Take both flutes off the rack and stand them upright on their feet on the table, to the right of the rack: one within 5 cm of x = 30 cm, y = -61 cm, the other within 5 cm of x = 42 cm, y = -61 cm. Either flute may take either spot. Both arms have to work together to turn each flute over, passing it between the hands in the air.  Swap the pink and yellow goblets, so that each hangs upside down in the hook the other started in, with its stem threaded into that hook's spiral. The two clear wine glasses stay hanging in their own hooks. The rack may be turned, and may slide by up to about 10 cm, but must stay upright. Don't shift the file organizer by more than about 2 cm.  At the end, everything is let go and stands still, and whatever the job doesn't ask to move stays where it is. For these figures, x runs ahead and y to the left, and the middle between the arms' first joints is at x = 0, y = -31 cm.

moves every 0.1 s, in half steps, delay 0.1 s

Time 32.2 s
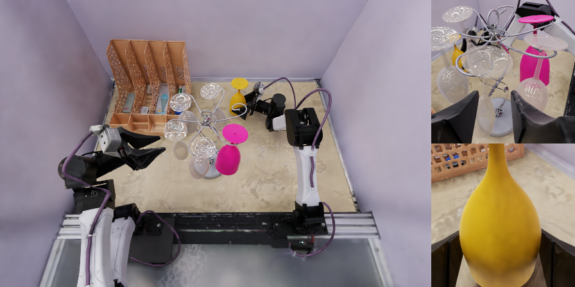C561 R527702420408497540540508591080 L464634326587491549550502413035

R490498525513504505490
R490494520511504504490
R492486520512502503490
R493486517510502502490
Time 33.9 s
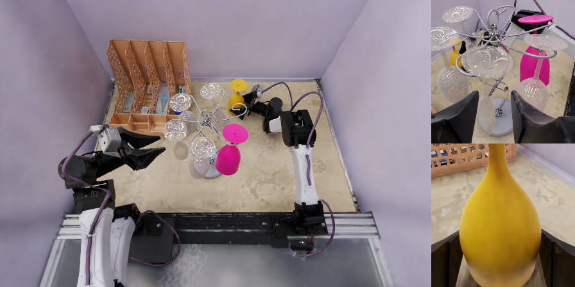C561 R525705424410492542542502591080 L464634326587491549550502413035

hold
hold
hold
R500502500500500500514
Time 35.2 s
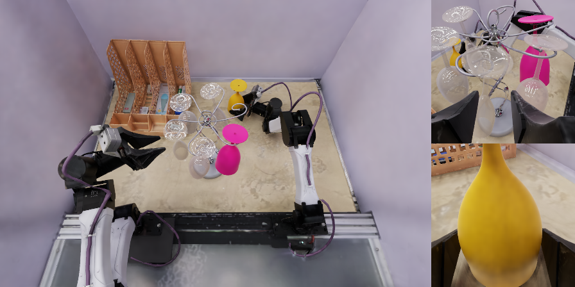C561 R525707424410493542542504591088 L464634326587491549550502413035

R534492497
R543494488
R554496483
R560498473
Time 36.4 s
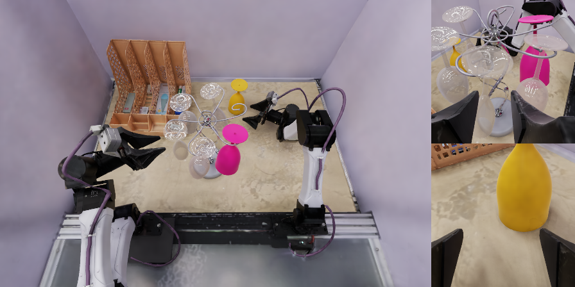C561 R540701406411500546546509588088 L464634326587491549550502413035

R525398390499516479500
R529424384491516480500
R530444377483516484500
R528452373479516488500
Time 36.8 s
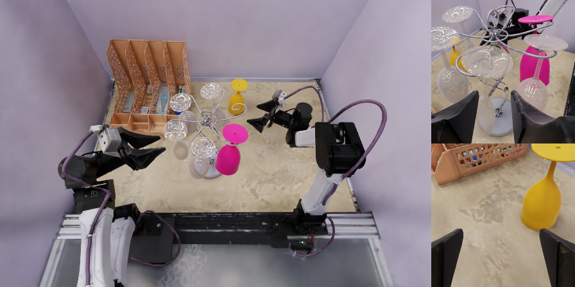C561 R542680389415506552552503585088 L464634326587491549550502413035

R525452371478516491500
R522454370475516494500
R515458369475516499500
R508466368471516500500
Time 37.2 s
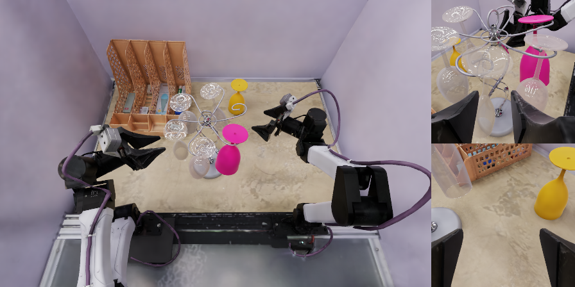C561 R544665370419510558558503581088 L464634326587491549550502413035

R500484380470514503500
R493498393468512507500
R487512404466510507500
R490532434468508507500
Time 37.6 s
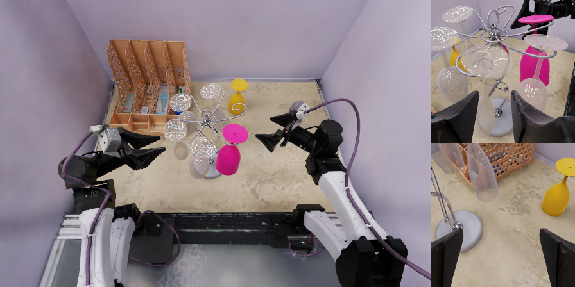C561 R544653353422509563563505578088 L464634326587491549550502413035

R490528436472508507500
R486524434477510507500
R482512420480510509500
R487508435486508507500
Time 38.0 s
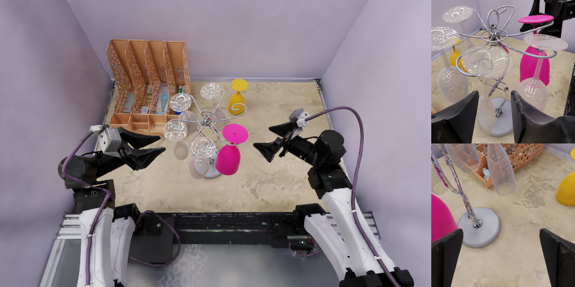C561 R540651343423510564564512576088 L464634326587491549550502413035

R491518449486510507500
R490528456486510507500
R482530449486510509500
R482524444491510509500
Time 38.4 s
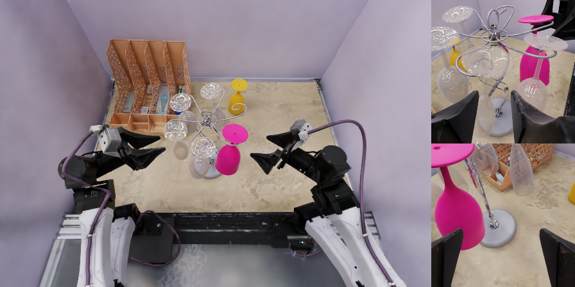C561 R537648332423507563564516576088 L464634326587491549550502413035

R486526451495512509500
R487538464495516507500
R497550493489518501500
R500546500494520501500
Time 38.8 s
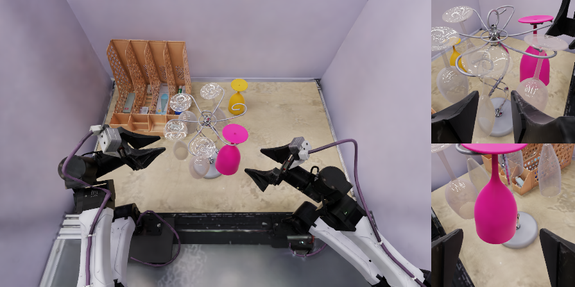C561 R531647319419500559558519579088 L464634326587491549550502413035

R505534506496522502500
R497532493499516503500
R497522495502512504500
R503516505502516504500
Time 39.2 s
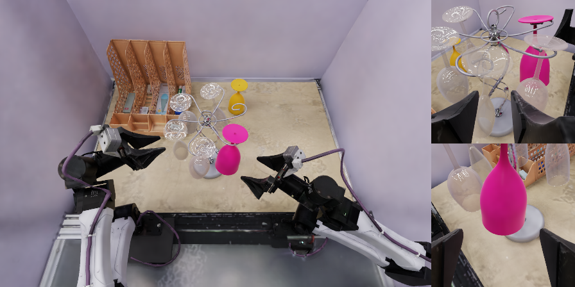C561 R529652315421502561560520577088 L464634326587491549550502413035

R503514510503516505500
R498514505503510505500
R495516498503506505500
R495514498504506505500
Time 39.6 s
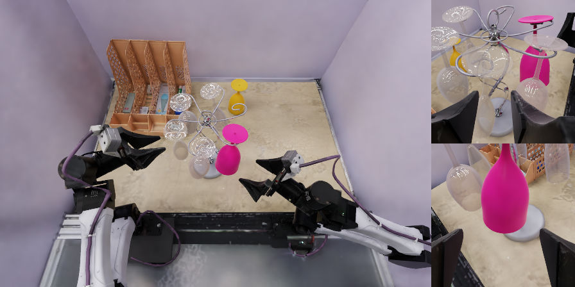C561 R528653315423500564563520575088 L464634326587491549550502413035

R493512495504504505500
R495510498504504503500
R501510506503506501500
R502508508503506501500
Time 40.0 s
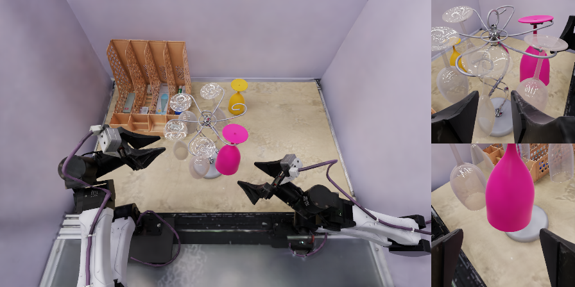C561 R527654313424499564563521575088 L464634326587491549550502413035

R501510506
R499510503
R496512502
R498510501
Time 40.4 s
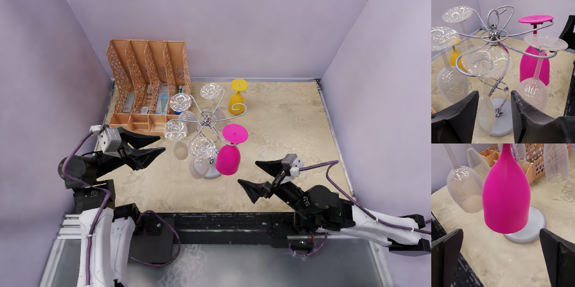C561 R528654314425498566564522573088 L464634326587491549550502413035

R498506501
hold
hold
hold
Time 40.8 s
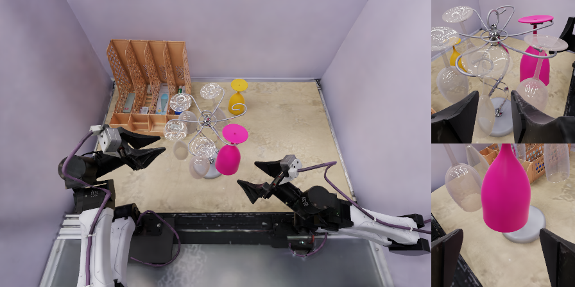C561 R527655314425498566564521574088 L464634326587491549550502413035

hold
hold
hold
R488512512
R476522525499496498500
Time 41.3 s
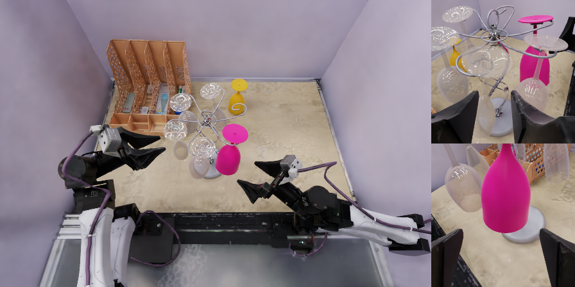C561 R527655314425497566564521574088 L464634326587491549550502413035

R459530540499494498500
R445530542499488498500
R448512521500484504500
R449492513503482510500
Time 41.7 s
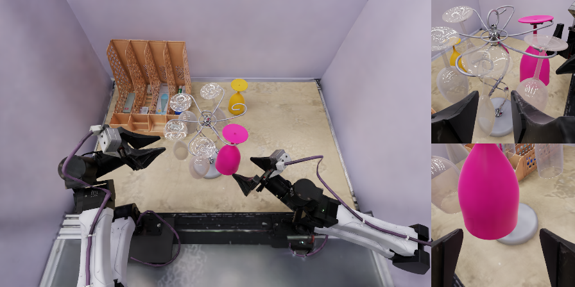C561 R524663322428504569568518571088 L464634326587491549550502413035

R452472512505486515500
R463466511505490515500
R466474516503494512500
R471474514503494510500
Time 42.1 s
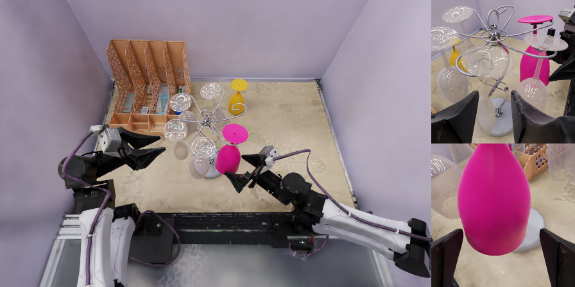C561 R518665325424504565565519574088 L464634326587491549550502413035

R472466516503496512500
R477464513503496512500
R479460512503496512500
R479456512504498513500
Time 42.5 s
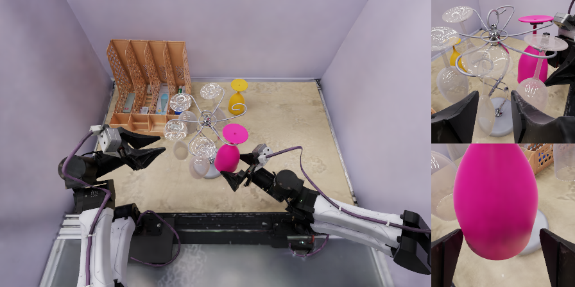C561 R515667326423505564564518575088 L464634326587491549550502413035

R478454515504498513500
R476454514504498513500
R478452515504498513500
R481450511504498513500
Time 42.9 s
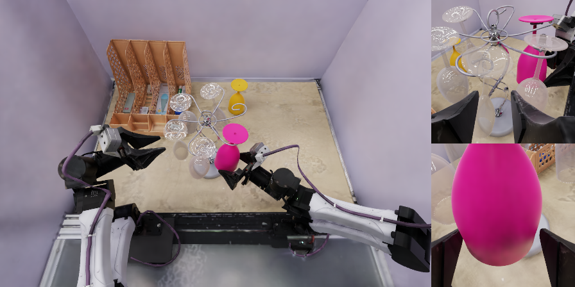C561 R513668328423505564564518575088 L464634326587491549550502413035

R486450509504498513500
R489452505503498512500
R489456505503498512500
R489458505503498510500
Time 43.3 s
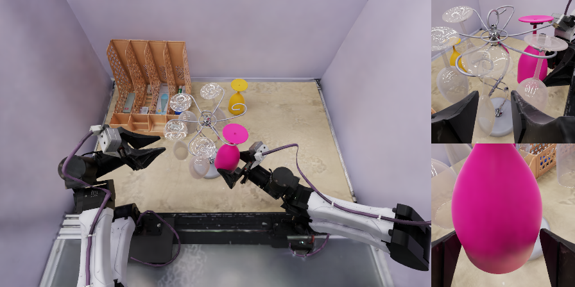C561 R512667328423504564563519575088 L464634326587491549550502413035

R491460504503498510500
R493466503503498510500
R495482503
R497496499
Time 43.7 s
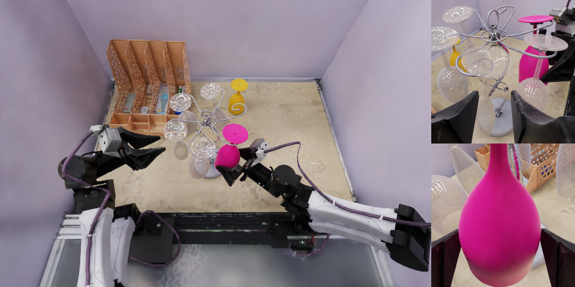C561 R511662329423500564562519576088 L464634326587491549550502413035

hold
R500500500498500501476
R500500500500500500476
R500498500500500500482
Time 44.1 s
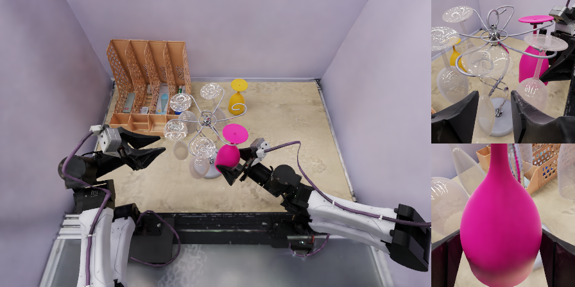C561 R511662329422499563562521576081 L464634326587491549550502413035

R500500500500502500486
R500500500500502500486
R501500502500502500486
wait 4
R503492501499500498490
R503486501
R507482497497498495490
R513484489499496494490
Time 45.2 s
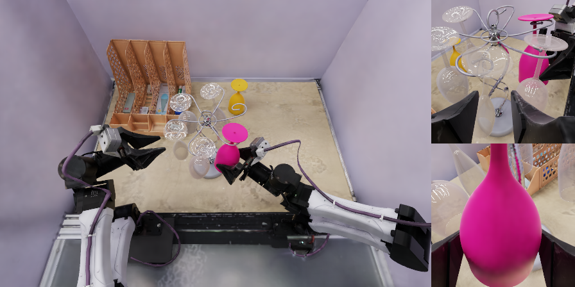C561 R510660329422500563562521576079 L464634326587491549550502413035

R517492481498496492490
R518502478497494490490
R515512475496494487490
R510516475496494487490
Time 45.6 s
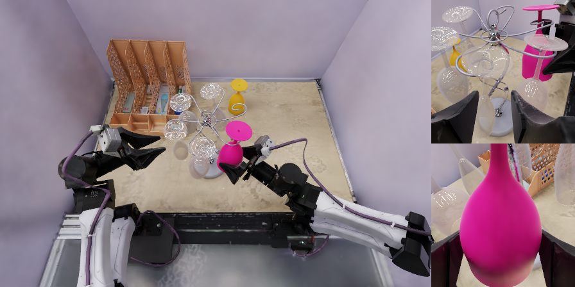C561 R513656328422499563562521576079 L464634326587491549550502413035

R506518475496492487490
R503518474498492487490
R500516478499494489490
R499512479499494489490
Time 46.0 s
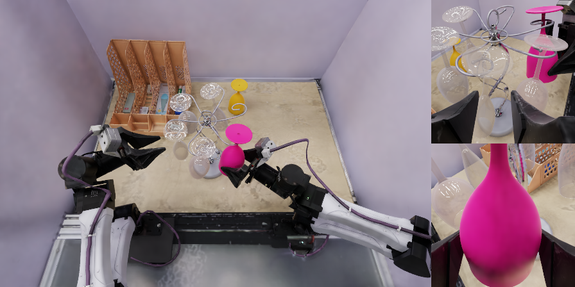C561 R514657325421504561560520577079 L464634326587491549550502413035

R498508481502496490490
R498506487502498490490
R497504490503498492490
R497504493503498492490
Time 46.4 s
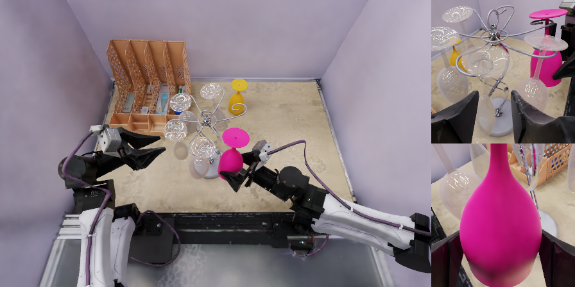C561 R512658322419506558558519579079 L464634326587491549550502413035

R495506494503498492490
R493508495503498492490
R492508497502498490490
R491506500503498492490
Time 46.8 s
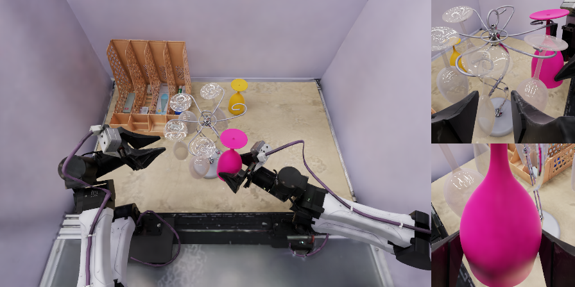C561 R511658321419508558558519579079 L464634326587491549550502413035

R492504502503498492490
R493504503503498492490
R494502505504498494490
R494502505504498494490
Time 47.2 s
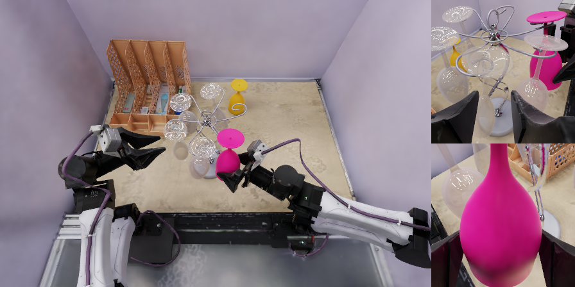C561 R510659322419510557558518579079 L464634326587491549550502413035

R494502505504496494490
R492500506504494494490
R494498512505494496490
R496498511505494496490
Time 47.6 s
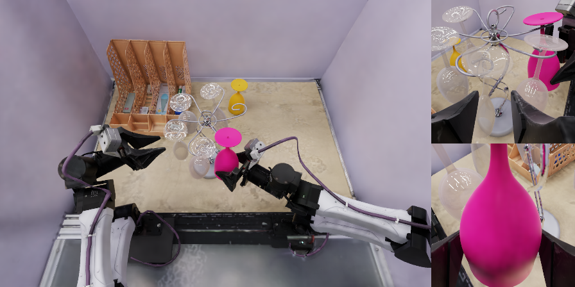C561 R509659323419512557559517579079 L464634326587491549550502413035

R496498511505494496490
R495494509505492496490
R494492512505492496490
R494492512503492496490
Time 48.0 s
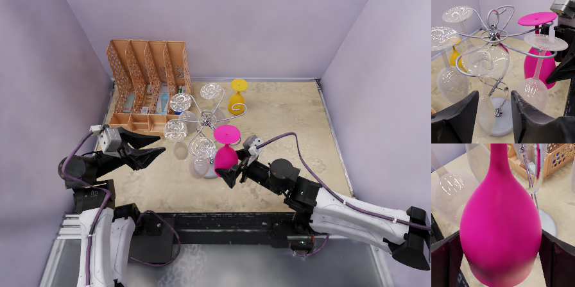C561 R509659325419513557559517579079 L464634326587491549550502413035

R493494512503492496490
R490496511503492496490
R492496515503492496490
R493494517503492496490
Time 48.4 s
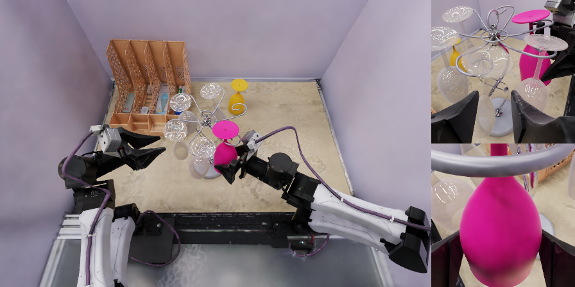C561 R508659328419515556558517580079 L464634326587491549550502413035

R499490521504492498490
R502488519504492498490
R510488515504490498490
R513490514504490498490
